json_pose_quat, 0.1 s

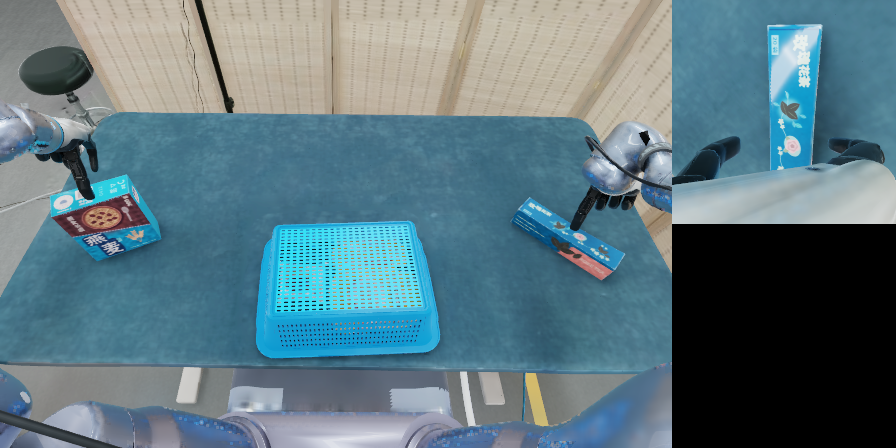R 465 -485 93, -13 22 -97, 72 -65 -24, 78, tips -8 83 131, -16 147 142, -21 81 86, -34 82 69, -52 82 66. L 425 452 208, -18 -9 -98, 90 39 -20, 81, tips -5 77 134, 7 147 145, 16 75 90, 28 82 72, 46 81 66. Camera -4 -2 704, 58 2 -82, 4 -100 0
{"right": {"position": [0.465, -0.485, 0.093], "rotation": [0.128, -0.907, -0.401, 0.013], "gripper": 0.078, "thumb": [-0.008, 0.083, 0.131], "index": [-0.016, 0.147, 0.142], "middle": [-0.021, 0.081, 0.086], "ring": [-0.034, 0.082, 0.069], "little": [-0.052, 0.082, 0.066]}, "left": {"position": [0.425, 0.452, 0.208], "rotation": [0.050, -0.545, -0.833, 0.085], "gripper": 0.081, "thumb": [-0.005, 0.077, 0.134], "index": [0.007, 0.147, 0.145], "middle": [0.016, 0.075, 0.090], "ring": [0.028, 0.082, 0.072], "little": [0.046, 0.081, 0.066]}}

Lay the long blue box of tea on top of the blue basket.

{"right": {"gripper": 0.086, "thumb": [-0.007, 0.084, 0.130]}, "left": {"position": [0.431, 0.465, 0.204], "rotation": [0.056, -0.536, -0.840, 0.069], "gripper": 0.087, "thumb": [-0.005, 0.078, 0.133]}}
